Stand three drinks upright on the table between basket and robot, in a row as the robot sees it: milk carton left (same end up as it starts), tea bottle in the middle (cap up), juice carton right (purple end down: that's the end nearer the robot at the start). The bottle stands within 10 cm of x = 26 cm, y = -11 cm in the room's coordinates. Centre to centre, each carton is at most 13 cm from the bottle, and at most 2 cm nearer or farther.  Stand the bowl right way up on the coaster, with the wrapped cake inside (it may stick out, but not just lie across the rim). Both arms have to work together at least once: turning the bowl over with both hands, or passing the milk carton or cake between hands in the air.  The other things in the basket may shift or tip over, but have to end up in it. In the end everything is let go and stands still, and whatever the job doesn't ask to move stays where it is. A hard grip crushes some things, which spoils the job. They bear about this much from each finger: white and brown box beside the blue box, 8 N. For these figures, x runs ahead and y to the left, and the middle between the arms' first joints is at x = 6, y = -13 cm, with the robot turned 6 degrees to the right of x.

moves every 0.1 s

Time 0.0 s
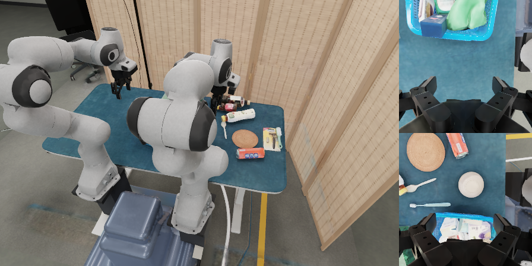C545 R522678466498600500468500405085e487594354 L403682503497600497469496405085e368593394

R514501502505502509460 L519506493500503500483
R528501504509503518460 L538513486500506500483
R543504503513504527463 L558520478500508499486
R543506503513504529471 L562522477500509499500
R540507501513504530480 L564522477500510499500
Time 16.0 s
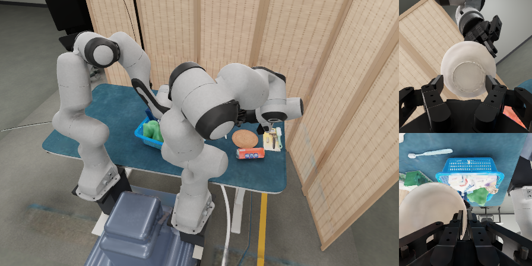C545 R536684458425553539455502411006e504588369 L529684476595488471485564425066e405598460

R500498502 L499500498
R500498503 L499500497
R500498502
hold
hold
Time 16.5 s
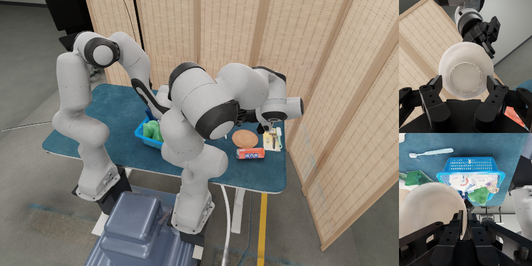C545 R536683459425553540454502411006e503588369 L529684475595488471485564425068e404597458

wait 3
R513508503493502494494 L480502506501500502500
R525516506485504489494 L460504513502500505500
R526526513478506483494 L438504520504500513500
R519532519475508481494 L433502520506500518500
R513536521475510478494 L432500520509500525500
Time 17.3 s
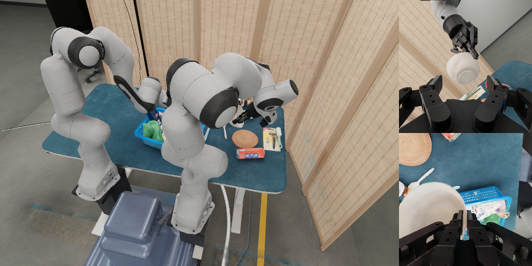C545 R546695465447581525442487419006e503587377 L503687484595511471471565430068e393590444

R512535520476511478494 L432500520510501529500
R514536520477512477494 L432500521511501530500
R514536521478512476494 L432500521510501530500
R514535522479513474494 L431503521510501530500
R516534521480513473494 L431502522510502531500
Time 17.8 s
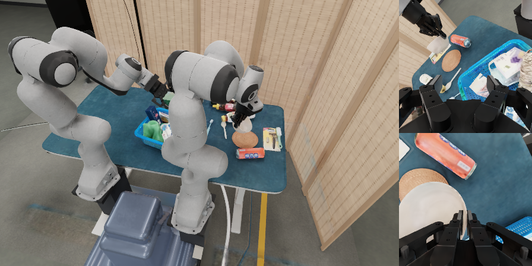C545 R552713477491599496419490442006e504586394 L467687495573565478436552443068e383587414

R516536520483512474494 L431501522510501530500
R511524513490507484494 L461500512506501517500
R511525512491507484494 L461500512505501517500
R510513507494506488494 L476503508503501512500
R507529512492505485494 L457498517506500519500
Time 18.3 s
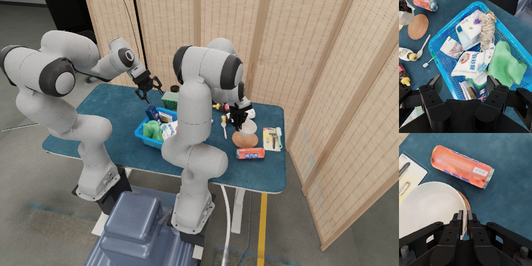C545 R556726483519595477411507455006e509591414 L444688503545588486421532449068e383589404

R507540513492507484494 L445499517508502524500
R510540510493505485494 L435500521509501529500
R506533509496503492494 L445498518508501524500
R506516502499501497494 L459501514506501519500
R506512500 L466500512505501515500
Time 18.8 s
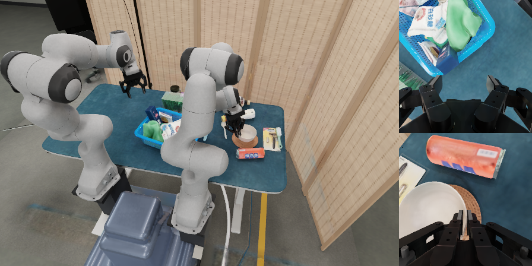C545 R558742487532589468410518461006e513599430 L416688511505600498412503453068e388591400

R501510500 L482500506502501508500
R501505500 L496500502
R502504500 L503500500
R502504500 L502500501
R502504500
R502504500
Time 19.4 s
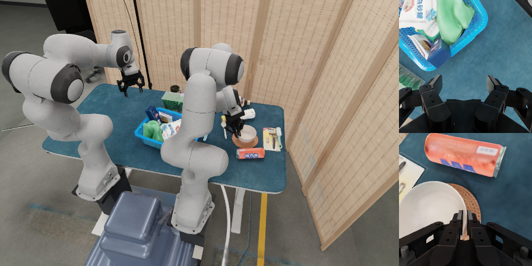C545 R558743487532589468410519461006e513599431 L413688512500600500411500453068e389591399

R502504500
R502504500
R502504500
R502504500500500499540 L480497497500497500500
R502504500500500499540 L460493495500494500500
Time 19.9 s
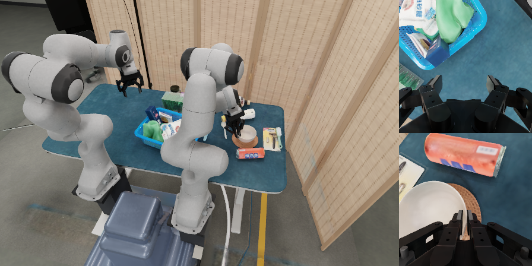C545 R558743487532589468410519461012e513599431 L409687512500600499413500451068e389592398

R502503500499499500540 L439489491500492500500
R501500500499499500540 L435488489501492500500
R493480502500501501540 L433489489500492501500
R483464502500503502538 L432490490500492501500
R462454499499508505530 L433492491500492500500
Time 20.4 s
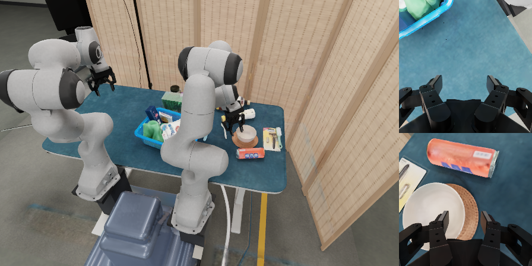C545 R554734488530590468408517465053e510597427 L374681507500600500422500437068e390595391

R447460495498513507521 L432493490500493500500
R436475491496516509513 L432495489499494500500
R435481490496517510505 L432496490499494500500
R434483490495517510500 L432499492500494500500
R435482490495517509500 L431501492500495501500
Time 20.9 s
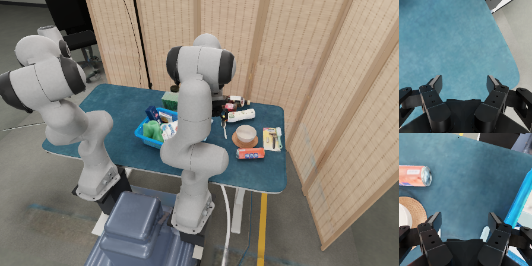C545 R521721483503590456400501494070e503591417 L338679502500600500431500428068e389592397

R435482490493517508500 L433503491500495501500
R435482491493517508500 L433504491499496500500
R443484492493515507500 L432506492500497500500
R450485493493513506500 L431507492500497500500
R462489493494510505500 L434509492500497500500
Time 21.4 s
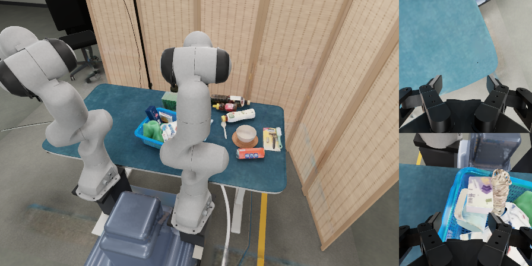C545 R491713479479583448403489522070e499590415 L302682497500600500437500422068e380587411

R468491496495508504500 L435510491
R484495497497504502500 L442510493499498500500
R495498499 L448509494
L461506497
L467505496501499500500
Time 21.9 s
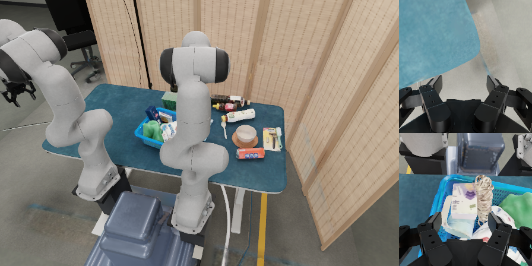C545 R485711478474580446405488528070e499590415 L275687494500600499439499421068e368586427

L484502498
L496500499
L503499501
hold
hold
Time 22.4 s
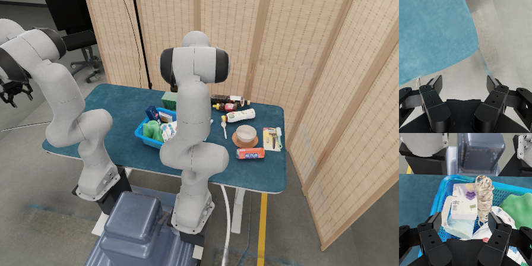C545 R485711478474580446405488527070e499590415 L272688493500600500439500420068e366587429

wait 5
R497510492
R494520484500501500500
R492527480
R491525482
R493518488
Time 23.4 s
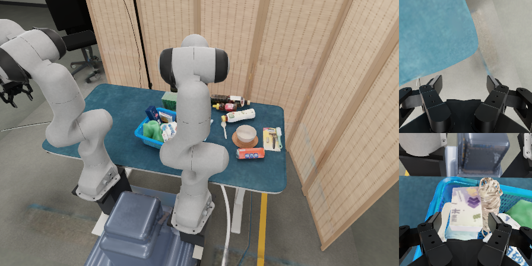C545 R482721470474580446405488528070e498590415 L273688493500600500440500420068e366587428

R494515491500501501500
R495511494
R496510494
R497506496
R498502499
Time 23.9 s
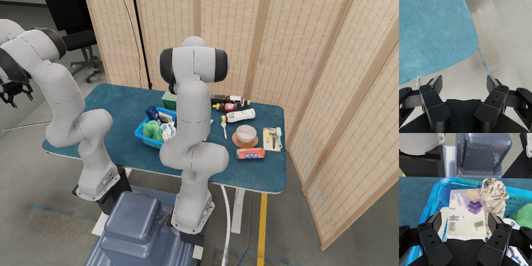C545 R481726467473579445405488528070e498591416 L273688493500600500440500420068e366587428

R498500501
hold
hold
hold
hold
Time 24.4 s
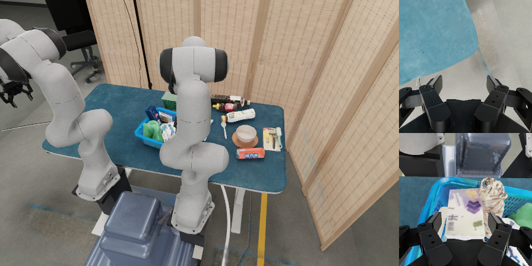C545 R480726467473580446405487528070e498591416 L273688493500600500440500420068e366587428

hold
hold
hold
R500499500501500500460
R500499500500500500460
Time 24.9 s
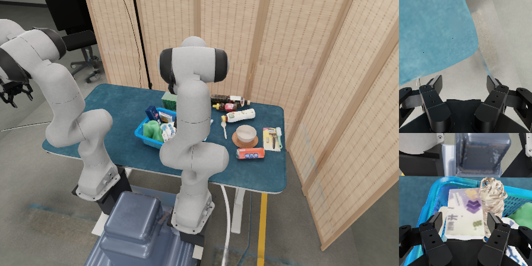C545 R480726467473580446405487529063e498591416 L273688493500600500440500420068e366587428

R500500500500500500460
R500500500500500500460
R502492501500500500460
R502484503500500500460
R504467506500500500460
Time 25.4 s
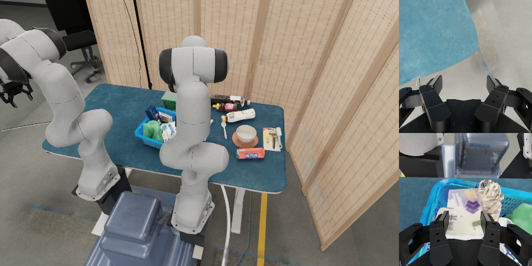C545 R480722468473580447405487529047e498590413 L273688493500600500440500420068e366587428

R506457508500500500460
R508454507
R508457505
R505476503
R502492501
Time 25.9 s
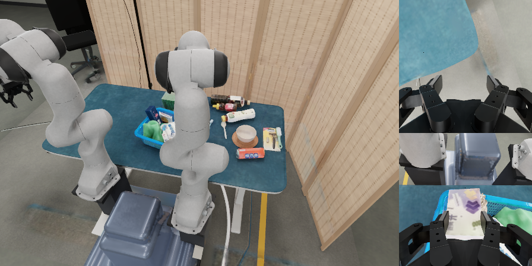C545 R483704471472580447405486529047e497587404 L273688493500600500440500420068e366587428

R501503499
hold
R500498502
R500498500
hold
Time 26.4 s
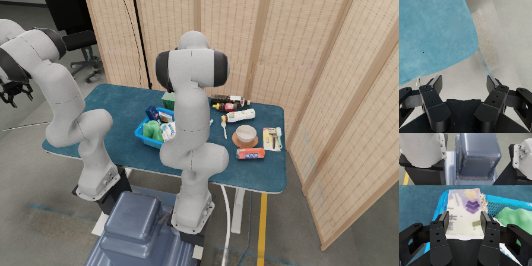C545 R483704471473580447405487529047e497587404 L273688493500600500440500420068e366587428

hold
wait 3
R500496500504491503490
R500493500509483507490
R498490499513477510490
R498492496514474511490
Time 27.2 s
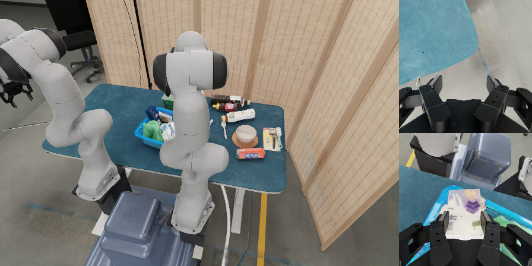C545 R483701471477584451404473499047e496586398 L273688493500600500440500420068e366587428

R497494495514472510490
R496495496514472510490
R495495495513471510490
R496496494512470509490
R495497494512470508490
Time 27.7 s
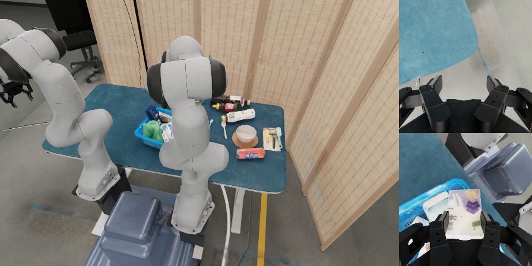C545 R480697468486591462427464442047e494586385 L273688493500600500440500420068e366587428

R494497494512470507490
R494497493511469507490
R493497493511469506490
R493498493510469505490
R493499492509468504490
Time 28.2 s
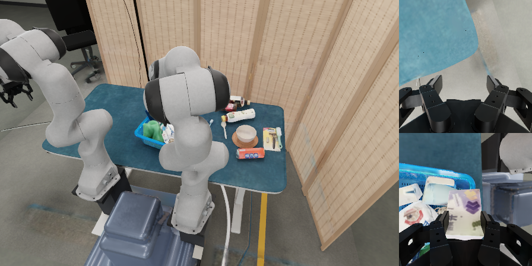C545 R477696464495596474478474406047e495588371 L273688493500600500440500420068e366587428

R493499492508468503490
R492499493508468503490
R492500492507467502490
R492500491507468502490
R491500491506468501490
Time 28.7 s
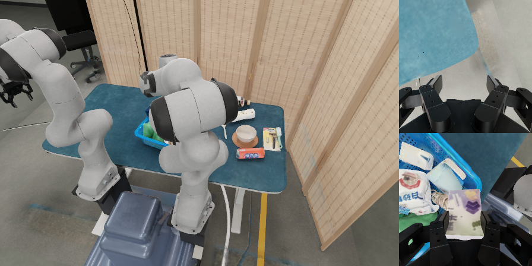C545 R473695460504599486538486409047e500591360 L273688493500600500440500420068e366587428

R491500491506467500490
R491500491505467498490
R491501491504467498490
R490500491503467497490
R490500491503467497490
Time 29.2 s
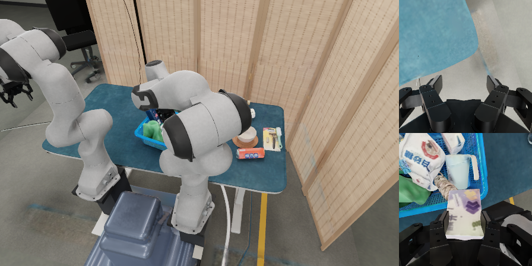C545 R468695455513599499585488449047e508595352 L273688493500600500440500420068e366587428

R490500491503467496490
R490501490502467495490
R490501490501468493490
R490501491501468493490
R491502492500468492490
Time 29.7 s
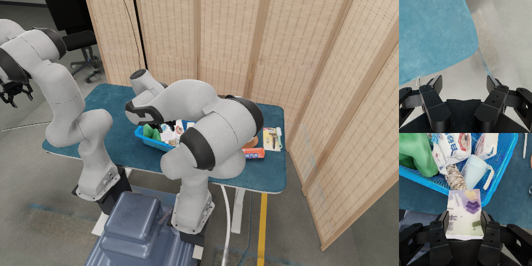C545 R463695449522597512597477507047e517598350 L273688493500600500440500420068e366587428

R491502491499468492490
R490504491498468490490
R490503491498468490490
R491505491497469489490
R491506491497469488490
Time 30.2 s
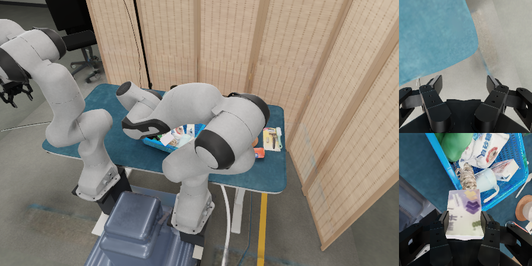C545 R459697445530592524569461561047e523599353 L273688493500600500440500420068e366587428

R491507492496469486490
R490509492496470486490
R491511493495471485490
R492512494494471485490
R492516493493472484490
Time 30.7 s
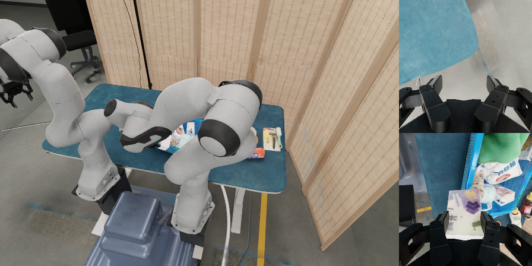C545 R455702440539585536513456589047e521594362 L273688493500600500440500420068e366587428

R492518494493472484490
R492523495493472483490
R493526496493473482490e470485530
R496536498492474481490e455484537
R496544500491475481490
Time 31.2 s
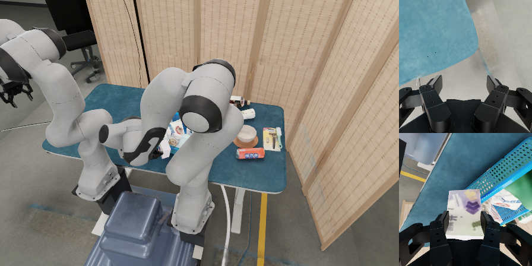C545 R454717438546576547454475585047e506588376 L273688493500600500440500420068e366587428

R497549502492480484490
R496548502494484487490
R496539501496490492490
R497530501498495496490
R498514501
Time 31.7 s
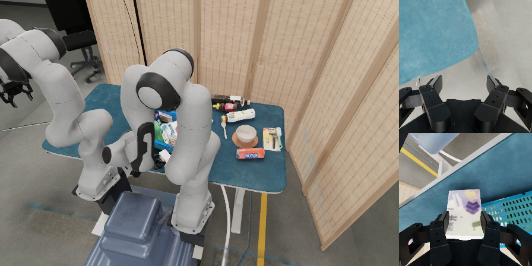C545 R453737438549571550434492575047e480588394 L273688493500600500440500420068e366587428

R499504500
hold
hold
R500501498
R500501498
hold
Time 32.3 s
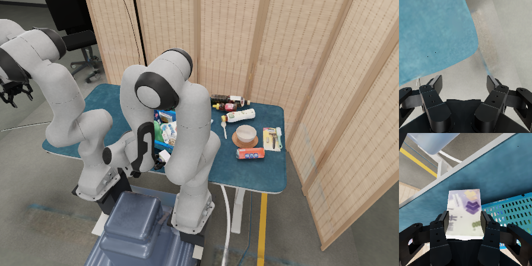C545 R453737439549571551434492575047e478588395 L273688493500600500440500420068e366587428

hold
hold
R500507500
R500512500
R499510501
R499504503
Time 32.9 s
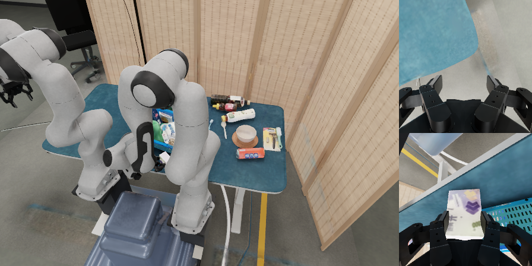C545 R453740438549571550434493575047e476589397 L273688493500600500440500420068e366587428

R500500500
R500500500
hold
hold
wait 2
R500499500500500500529 L520500501497504500500
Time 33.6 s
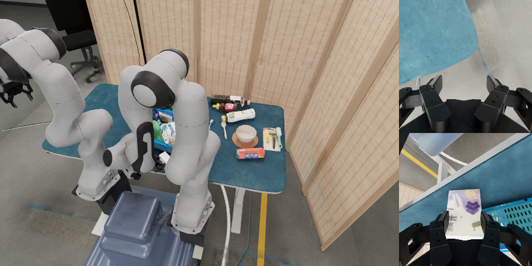C545 R453740438549571550434492575047e476589397 L273688493500600499439499421068e367587427

R500499500500500500529 L541500502493508500500
R500500500500500500529 L563499504491511500500
R500500500500500499523 L567499504490512499500
R500481500501503501515 L569500502490513498500
R499461500501505503507 L568500504489513498500
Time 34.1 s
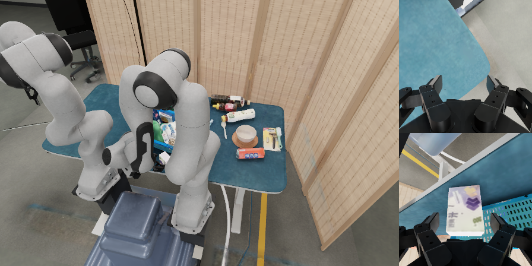C545 R453735438550571549437491577076e480588394 L306688495500598482422489438068e376586417

R511446516504512508500 L568499504489513498500
R526449528507520512500 L568499504489512498500
R537462542508525513500 L568499504490512497500
R537466546508525513500 L570500503490512496500
R538467547509525512500 L569501504491511496500
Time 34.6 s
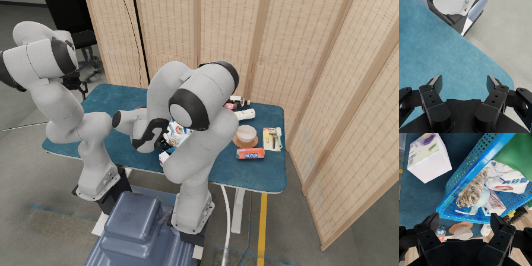C545 R467712456551576539477468592076e507588374 L343688497498593464409484462068e379587414

R537466547510526512500 L569502505491510495500
R537466547510527511500 L569504505491509495500
R537467547510527510500 L569505506491508495500
R541469547511528508500 L569506506492508496500
R543473546511529508500 L569506506493507496500
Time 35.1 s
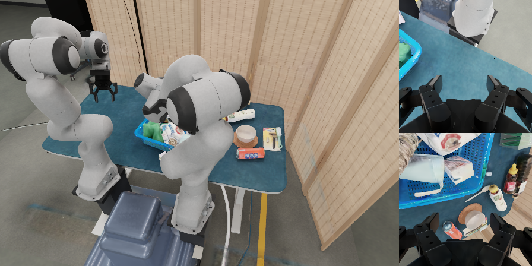C545 R488694479553580527533451581076e508589370 L380691500498587451403487481068e380586422

R544479544510530507500 L568508506493506496500
R546482543511530507500 L569510506494505496500
R547487539511530505500 L568512506494505496500
R548491537511530505500 L569512506495504496500
R550496535511531504500 L568514507496503497500
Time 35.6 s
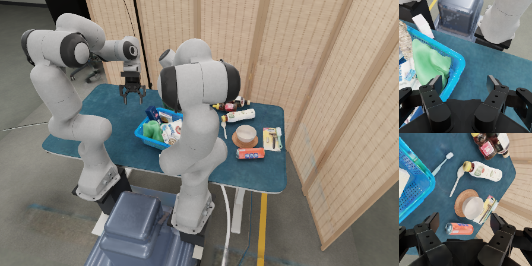C545 R514686499555583513575445536076e502586384 L416697502498582443401492492068e384587439

R552499534512531503500 L568515507496503497500
R554504531512530501500 L568516506496503498500
R555507530512530501500 L568516507497502498500
R558512528512531500500 L569517507497502498500
R559515526511530499500 L568516507497502497500
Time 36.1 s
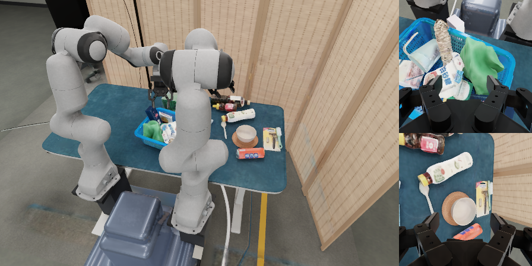C545 R543689514556583499580445476076e501588406 L452706504498579438400495497068e394594459

R559518524511530498500 L567516507497502497500
R560519523512531497500 L567516507497502498500
R561519523512530496500 L560514506497502498500
R560520523512529495500 L554513506497502498500
R554518521511526494500 L540509505497502499500
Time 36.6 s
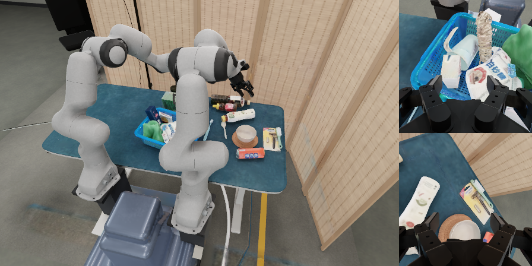C545 R574699524557581485548453426076e503598430 L483714507499576435400499501068e406608475

R548515518509523494500 L533506505
R537512514507518495500 L518502503
R531509511506515496500e512520522 L505499501
R516504506503508498500e509510510 L497498500
R506501502
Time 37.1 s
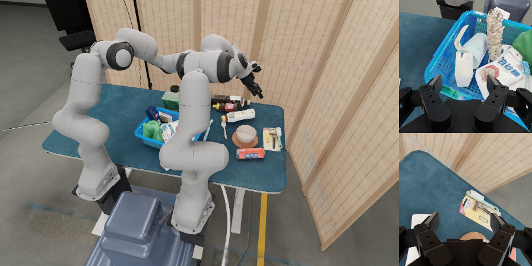C545 R589704530557579479524459412076e508608443 L489715508498576435400499502068e410613478

hold
hold
R503500498
R503500499
hold
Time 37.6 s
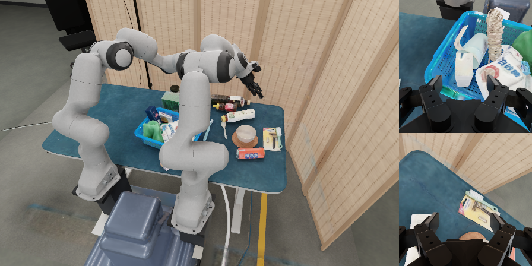C545 R589704530557579479524459412076e508607443 L489715508498575434400499502068e410613478

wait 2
L500511491
L499522482
L499532474500501499500
L500532473
L500525478
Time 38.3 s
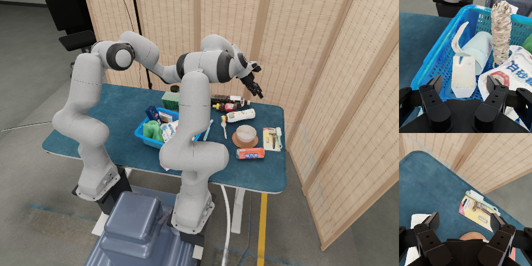C545 R589704530557579479524459412076e508607443 L489728497498575434400500503068e411613478

L499521482
L499516487
L499514489
L500508494
L500502499
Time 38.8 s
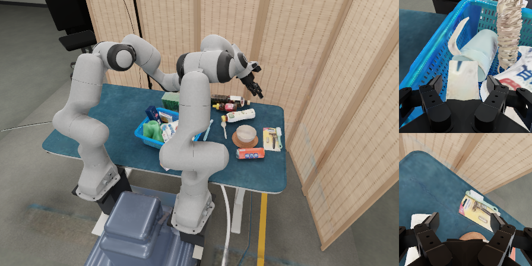C545 R589704530557579479524459412076e508607443 L489735491498575434400500503068e412614478

hold
hold
hold
hold
L499500500501500501460
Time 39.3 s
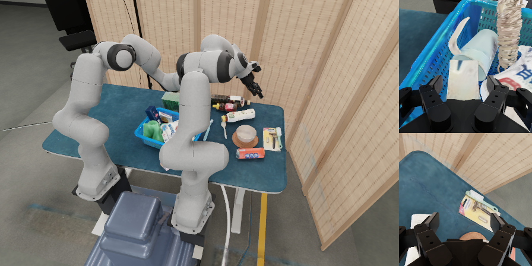C545 R589704530557579479524459412076e508607443 L489734492498575434400500503067e412614478

L500500500501500500460
L500500499501500500460
L500501500500500500460
L500491500500500500460
L500482501500500500463
